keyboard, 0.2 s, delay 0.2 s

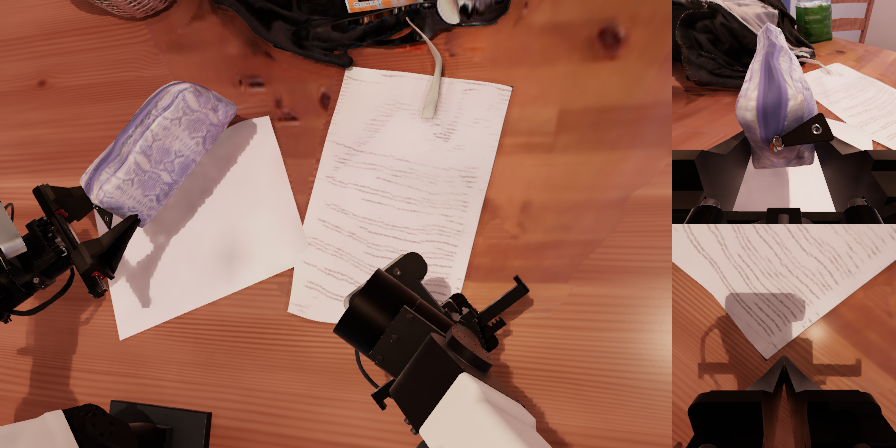R -180 695 28, -23 95 21, 81 7 58, 0. L -548 629 181, 74 32 60, 63 -1 -77, 53. Camera 744, -40 90 19, 92 40 0

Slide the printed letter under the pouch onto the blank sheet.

R> a1 i1 q1 L> a35 r5 w11 q7 x41
